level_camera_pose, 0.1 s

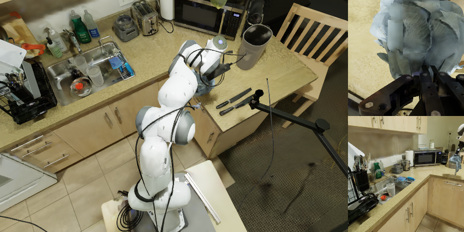R 157 1026 834, -12 94 33, -85 8 -52, 6. Camera 1306, 0 89 46, 100 0 0
R539756458488594533415508448006

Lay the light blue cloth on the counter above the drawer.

R557756469497591541416520450000
